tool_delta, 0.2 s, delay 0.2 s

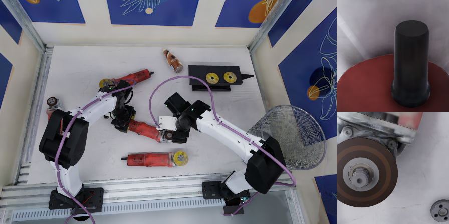R 110 819 270, -12 99 8, 3 -8 100, 68. L -102 896 318, 25 96 -10, 34 1 94, 49. Camera 925, 8 91 40, 100 -9 0

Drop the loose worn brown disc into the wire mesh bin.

R526484522504492500501 L500500500500500500458
